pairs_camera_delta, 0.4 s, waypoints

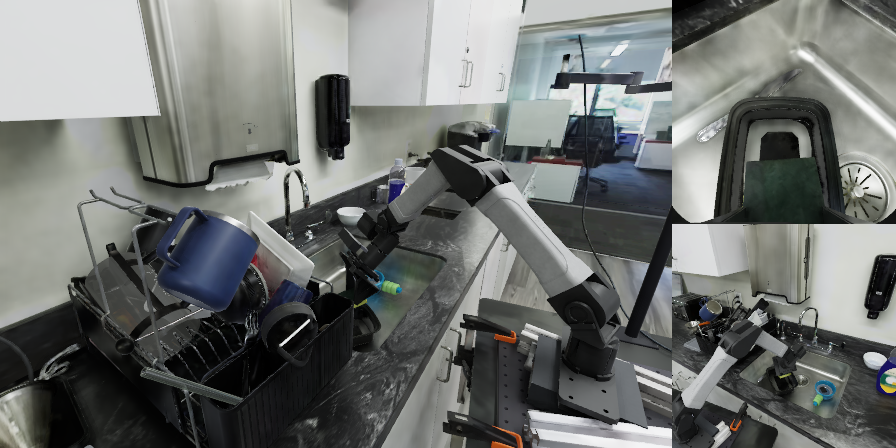R 48 196 891, -68 73 7, -28 -34 90, 62. Camera 620, -1 -94 -35

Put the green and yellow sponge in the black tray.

position x=+5 y=+22 z=+2 rotation rx=-1.9 ry=-0.6 rz=-0.7 grip=-1
